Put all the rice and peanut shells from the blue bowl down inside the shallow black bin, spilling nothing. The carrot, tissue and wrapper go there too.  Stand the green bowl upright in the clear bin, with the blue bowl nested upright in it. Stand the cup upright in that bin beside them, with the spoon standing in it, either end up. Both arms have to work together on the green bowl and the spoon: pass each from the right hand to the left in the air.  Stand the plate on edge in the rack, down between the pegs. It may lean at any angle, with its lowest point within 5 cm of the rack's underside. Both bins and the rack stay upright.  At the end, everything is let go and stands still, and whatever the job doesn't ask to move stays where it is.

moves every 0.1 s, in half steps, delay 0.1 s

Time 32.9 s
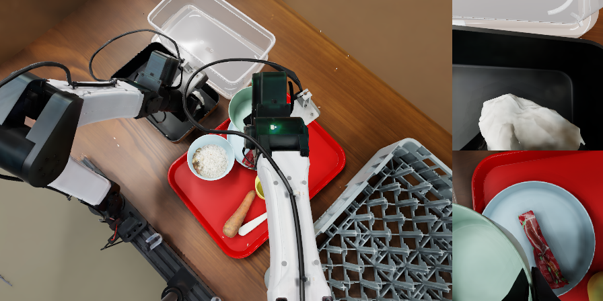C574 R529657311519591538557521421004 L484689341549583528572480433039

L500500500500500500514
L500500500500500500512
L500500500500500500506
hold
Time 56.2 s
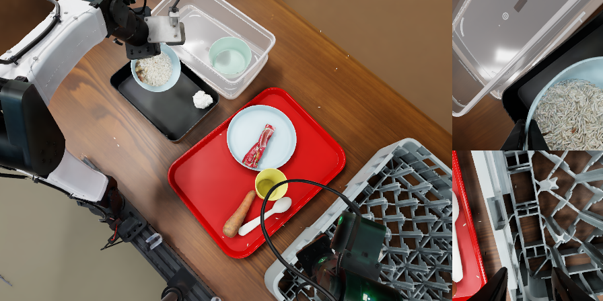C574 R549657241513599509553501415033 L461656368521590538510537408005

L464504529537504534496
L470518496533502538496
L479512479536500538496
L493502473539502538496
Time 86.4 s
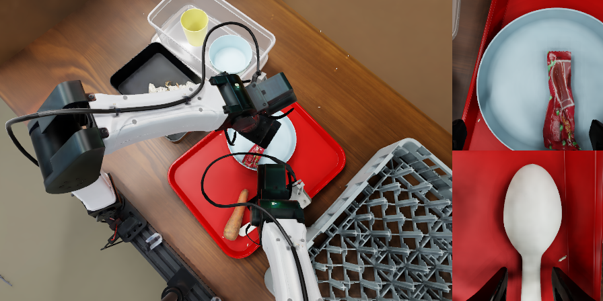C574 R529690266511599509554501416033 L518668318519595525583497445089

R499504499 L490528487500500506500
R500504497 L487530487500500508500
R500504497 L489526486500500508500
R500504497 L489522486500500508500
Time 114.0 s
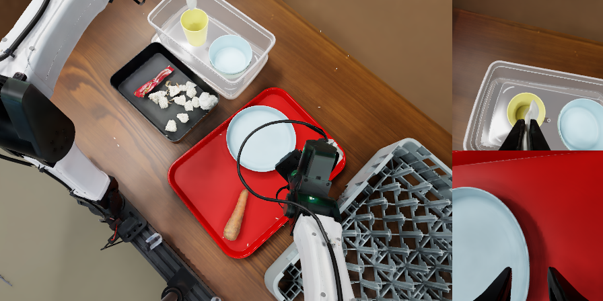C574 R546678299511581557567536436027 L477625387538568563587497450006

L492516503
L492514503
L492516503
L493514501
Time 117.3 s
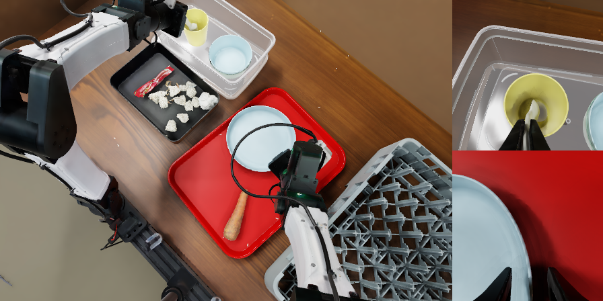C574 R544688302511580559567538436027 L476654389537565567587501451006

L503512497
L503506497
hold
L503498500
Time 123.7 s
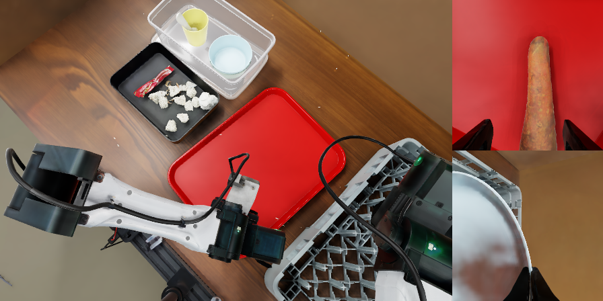C574 R601618247590540479532411468003 L507678266511595528593500464051

L514486486
R501502504 L513486490
R501502504 L513486490
L513486490
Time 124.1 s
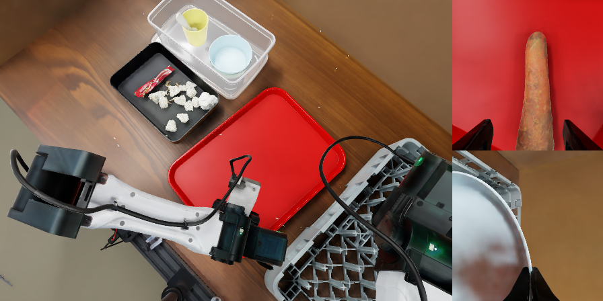C574 R602618247589539479532411468003 L508678265510596527594500465051

R501502504 L513486490
L511490494
L506494500
L503498503
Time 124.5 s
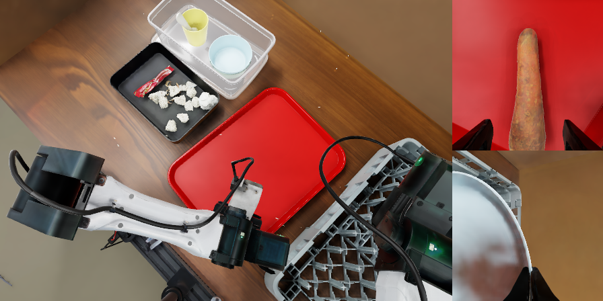C574 R602618247589540479532411468003 L509676263511596527593499464051

L501498504
R500502503 L501498504
R500504503 L501498504
hold
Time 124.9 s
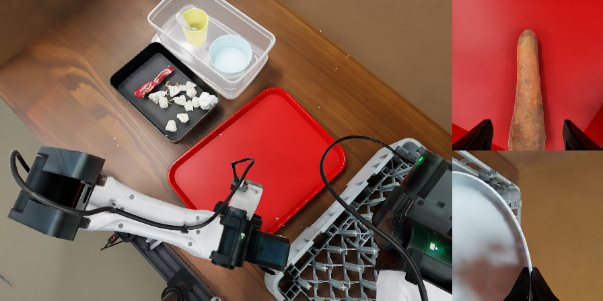C574 R602618247589540479532411468003 L509676264512595528593499464051

hold
hold
hold
R499520501 L500516500
R497540503501502499498 L500532497
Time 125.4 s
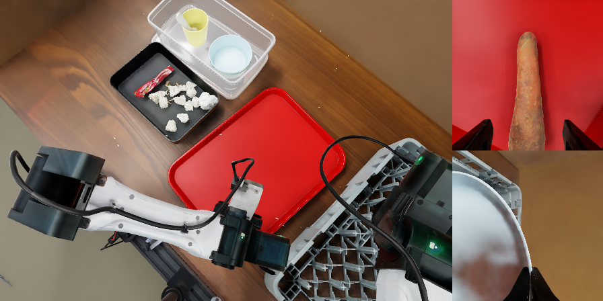C574 R602618247589540479532411468003 L509676264512595528593499464051

R497568500501502501498 L496552499
R493588496 L487566502
R491576494 L479558504503500508500
R496568493500500506498 L479544504503500508500
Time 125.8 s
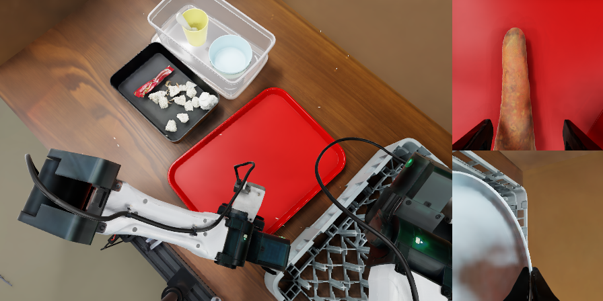C574 R602625248590539479531411466003 L511682263514595528593497464051

R497560492 L482530504
R498558490501500507498 L482526504
R498552487500500508498 L482524504
R498546487501500507498 L482524504
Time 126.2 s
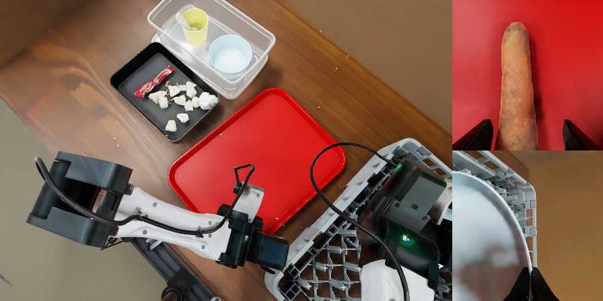C574 R603631248589540480532412465003 L511685263513595528593498464051

R496542490500500506498 L482522504
R496542490500500506498 L482520504
R497540489501500507498 L482518504
R498542487501500507498 L482516504
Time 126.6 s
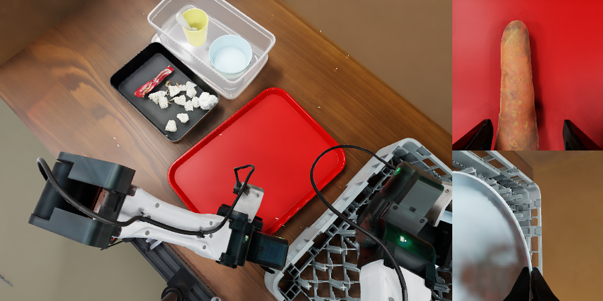C574 R603634248589542481533413464003 L511686263513595528593498464051

R498540487501500507498 L482516504
R496534490500500506498 L482516504
R494528492 L486512503
R494526492 L493506501
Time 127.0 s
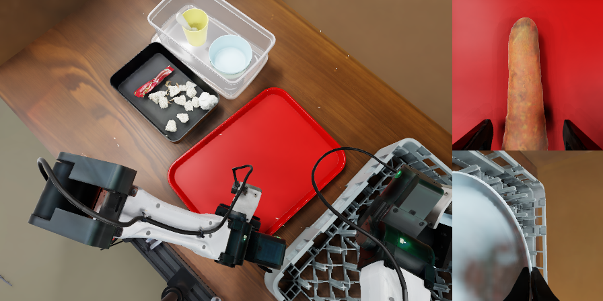C574 R604637247588543481534414463003 L510688264511595529593500464051

R494526492
R494526492
R496518493
R499508496
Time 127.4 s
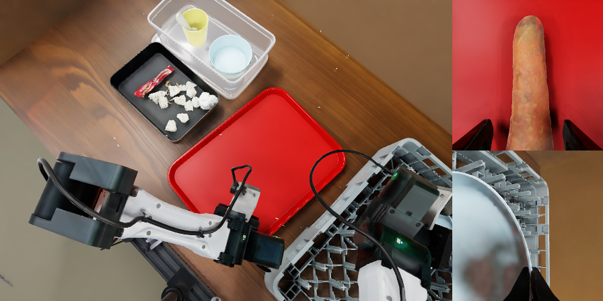C574 R603639247588544481535414463003 L509688264511595529593500464051

R500504497
R499500499
hold
hold
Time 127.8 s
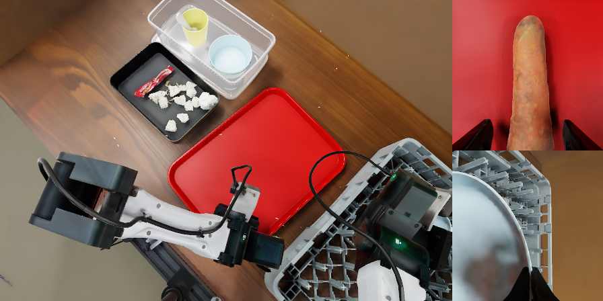C574 R603640246587545481536414463003 L509688264511595529593500464051

hold
R499498499500500500522 L499500499500500500460
R499498499500500500522 L499500499500500500460
R499498499500500500514 L500500500500500500469
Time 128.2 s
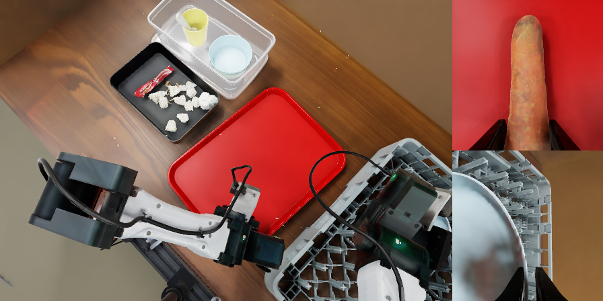C574 R603640246587545481536414463017 L509688264511595529593500464032

L500500500500500500469
L500500500500500500469
hold
R484490502 L500480500
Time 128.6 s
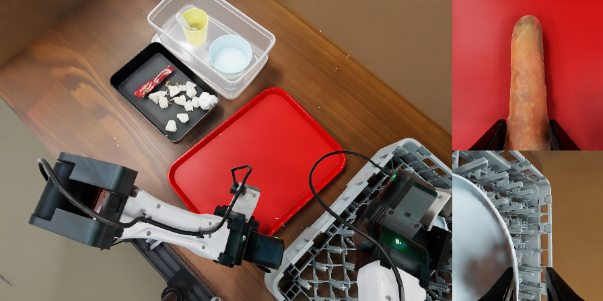C574 R603640246587545481536414463024 L509688264511595529593500464032

R469484506 L500460500
R455470515 L499434507
R445452525510500493500 L510410510497502492490
R445438530515502490500 L512406525496504484490
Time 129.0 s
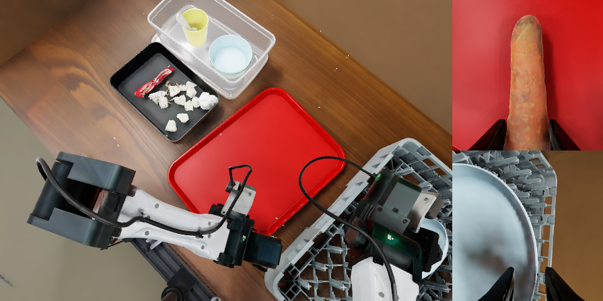C574 R597642245585547477540413470024 L504686265504595531593508464032

R447434532520502488500 L503416542497506486490
R461444529523504488500 L485440564500508492490
R471456524520504488500 L471462575501510499490
R486470520517504491500 L461478577501514501490
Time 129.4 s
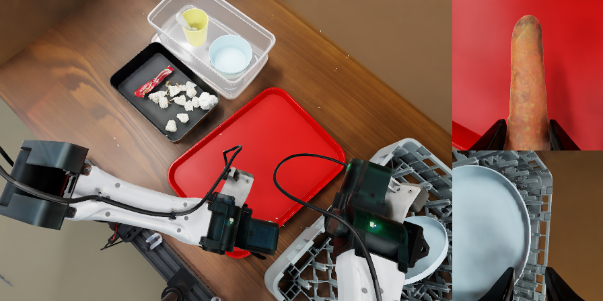C574 R588635247586547479539413469024 L503676271509595530593503464032

R496478518513502493500 L461482577504516501490
R500482517508502494500 L460482575504518501490
R500484514504500496500 L463482575503518500490
R502484516504500496500 L464482577503518500490
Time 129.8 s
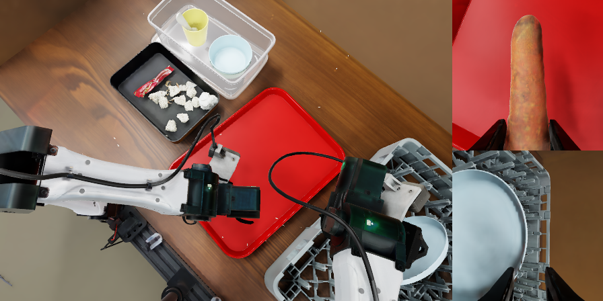C574 R586634247586546479537414464024 L495675284506595531592507460032

R500488517 L463484575504518501490
R500492514 L463486572504520501490
R500500508 L461486571503520503490
R501502504 L461486571501520501490
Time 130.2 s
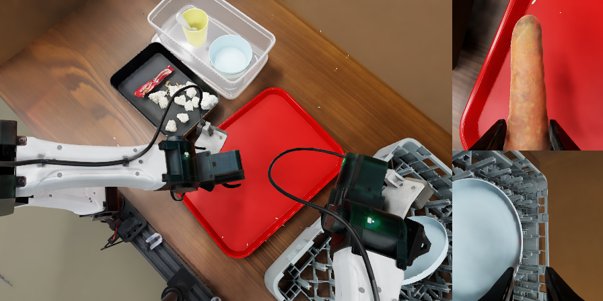C574 R586632249587545480536414462024 L487675297505594533590510457032

L463486570501522501490
L463488570501522501490
L463488570503522503490
L461488568503524503490
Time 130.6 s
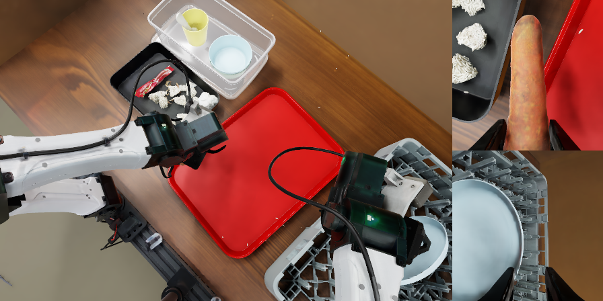C574 R587632249587545480535414463024 L479675309504594534588513454032

L462488567501524501490
L464488568503524500490
L464486568503524500490
L462488567503524503490
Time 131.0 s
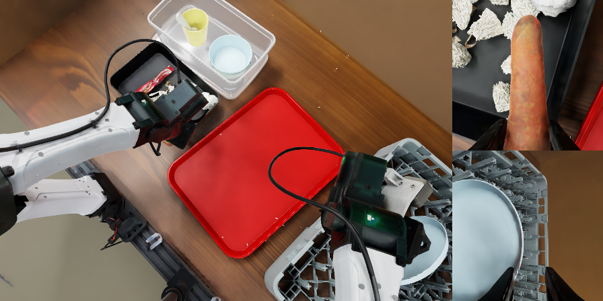C574 R587632249587545480535414463024 L472675321503594535586516451032

L464488568503524503490
L467490571503524503490
L470486577504524501490
L473480582507524499490
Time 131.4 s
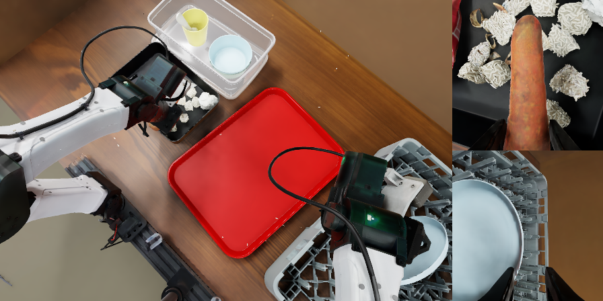C574 R587632249587545480535414463024 L463677331501594534582519446032

L474472589508522497490
L474472589508522497490
L474472592508522497490
L473472591510522498490
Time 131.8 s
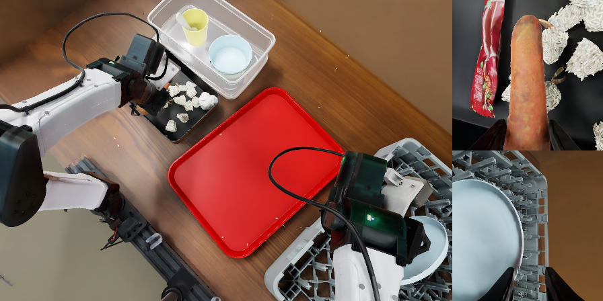C574 R587632249587545480535414463024 L455677342500594534578522442032

L471474592511522497490
L471480589511522497490
L474486584511520497490
L484486568510518496490
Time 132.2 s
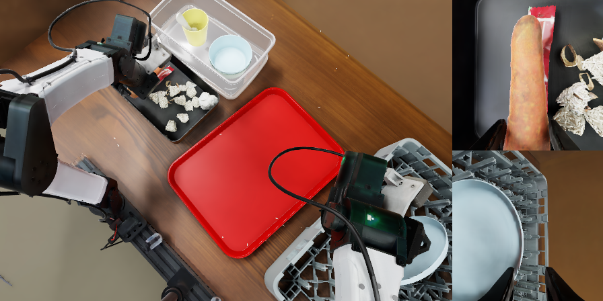C574 R587632249587545480535414463024 L449678353500594535575524438032

L493492552510514496490
L498498545510512496490
L500500540508508494490
L498502534508506494490
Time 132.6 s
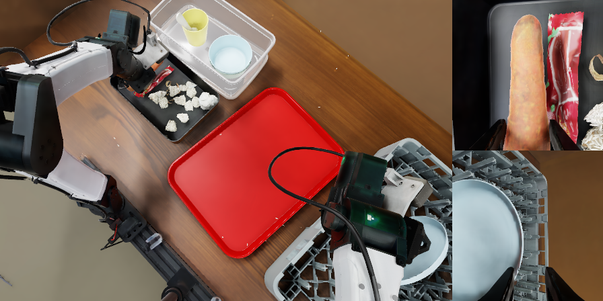C574 R587632249587545480535414463024 L446682359500593536571525434032

L497498531507506493490
L499494524507504493490
L500498517504504493490
L503498517506504494490
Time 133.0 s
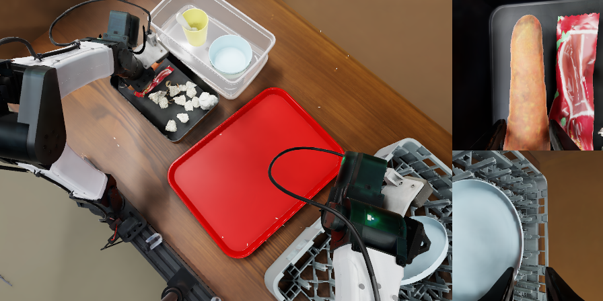C574 R587632249587545480535414463024 L446684362501593538570526434032

L502504513503504494490
L500508508503504494490
L499504507503504494490
L500500506503502494490
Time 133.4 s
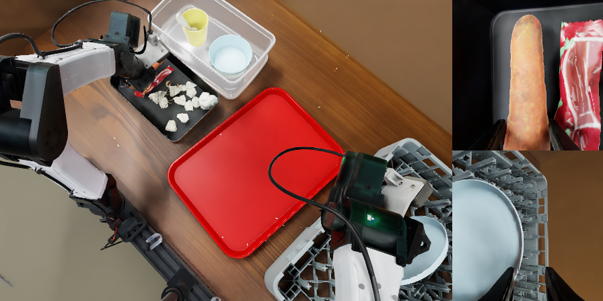C574 R587632249587545480535414463024 L446686363501592539570527434032

L500494508503502494490
L500492508503502494490
L500492508501502493490
L499492507501502493490
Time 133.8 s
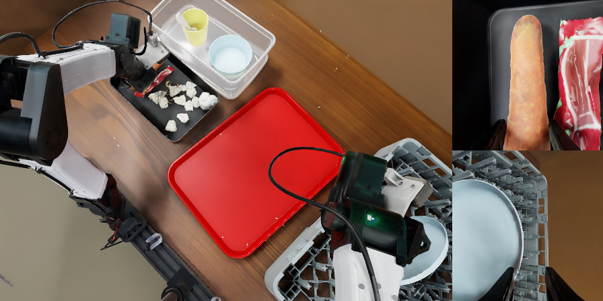C574 R587632249587545480535414463024 L446686363501592539570527434032

L501492507
L501492507
L504492507
L501494507
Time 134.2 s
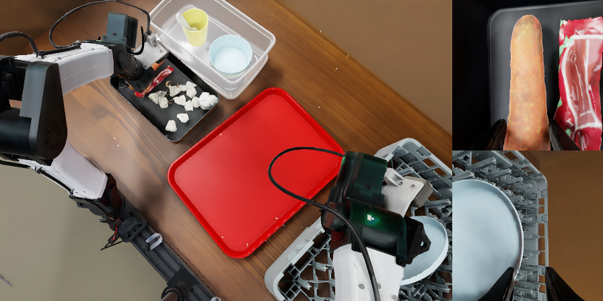C574 R587632249587545480535414463024 L446686363504592538570525433032

L501494507
L500494506
L499494507
L499494507
L500494506
L500494506
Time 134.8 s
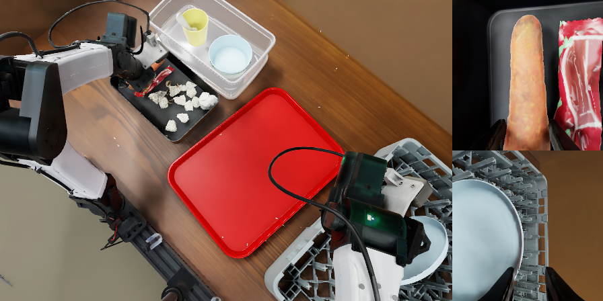C574 R587632249587545480535414463024 L446686363504592539570525433032

L501496504
L500496503
hold
hold
